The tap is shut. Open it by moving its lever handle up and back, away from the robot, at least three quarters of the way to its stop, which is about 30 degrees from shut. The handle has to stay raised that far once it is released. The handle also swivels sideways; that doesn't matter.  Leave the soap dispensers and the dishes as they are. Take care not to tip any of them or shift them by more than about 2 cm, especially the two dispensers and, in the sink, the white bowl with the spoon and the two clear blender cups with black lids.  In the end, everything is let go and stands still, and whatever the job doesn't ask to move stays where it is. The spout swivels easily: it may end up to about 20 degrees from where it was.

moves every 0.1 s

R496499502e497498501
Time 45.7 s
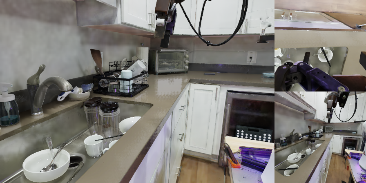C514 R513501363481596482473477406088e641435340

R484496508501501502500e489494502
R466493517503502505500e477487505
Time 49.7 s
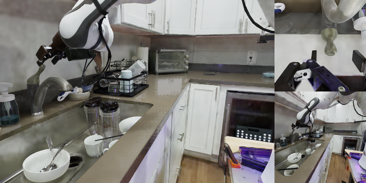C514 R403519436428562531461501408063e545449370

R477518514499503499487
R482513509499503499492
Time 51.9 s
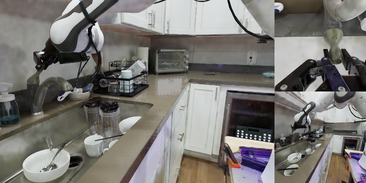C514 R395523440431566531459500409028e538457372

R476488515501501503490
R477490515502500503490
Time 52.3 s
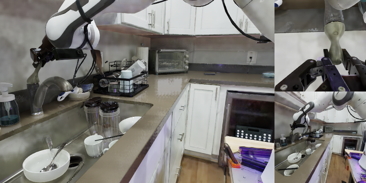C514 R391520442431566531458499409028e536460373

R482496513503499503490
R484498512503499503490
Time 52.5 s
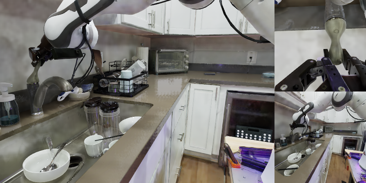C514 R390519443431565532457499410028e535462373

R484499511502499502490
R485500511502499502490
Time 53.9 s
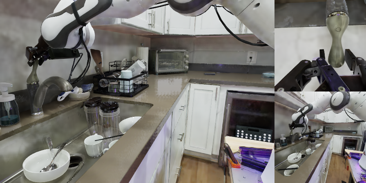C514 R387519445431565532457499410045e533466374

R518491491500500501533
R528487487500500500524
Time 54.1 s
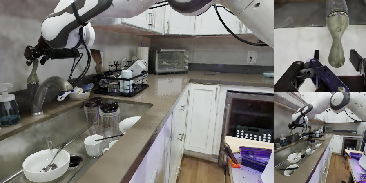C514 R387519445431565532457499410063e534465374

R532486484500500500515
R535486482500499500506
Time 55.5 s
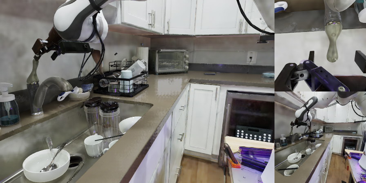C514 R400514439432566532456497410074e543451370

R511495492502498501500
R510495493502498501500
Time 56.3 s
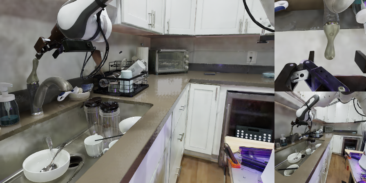C514 R403512437431564532457499410074e546447368

R499502501
R497500501
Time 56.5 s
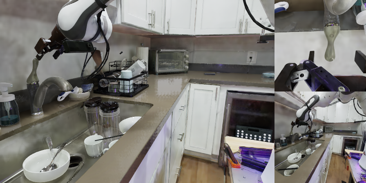C514 R404513437431565532457499410074e546447368

R497499501
R497499501
R497499501
R497499501
R497499501
R497499501
R497499501
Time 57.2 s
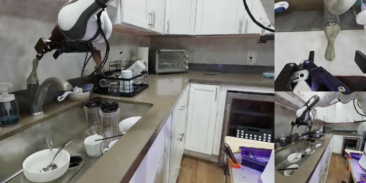C514 R404513437431565532457499410074e546447368

R497500501
R498501501
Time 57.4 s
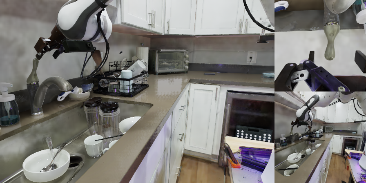C514 R403512437431564532457499410074e546447368

R498501501
R498502501
R498502501
R498502501
R498502501
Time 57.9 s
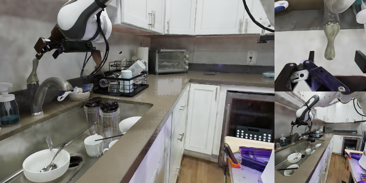C514 R403513437431564532457499410074e546447368

hold
hold
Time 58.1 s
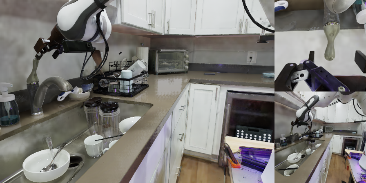C514 R403513437431564532457499410074e546448368

hold
hold
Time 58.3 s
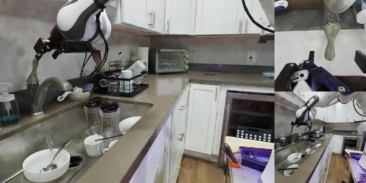C514 R403513437430564532457499410074e546448368

hold
hold
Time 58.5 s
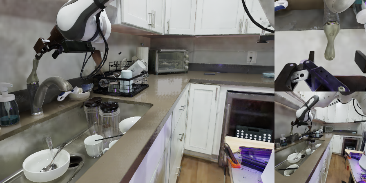C514 R403513437430564532457499410074e546448368

hold
hold
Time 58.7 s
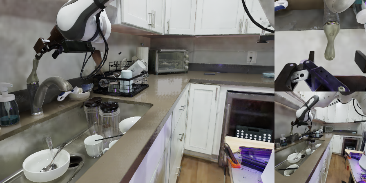C514 R403513437430564532457499410074e546448368

done
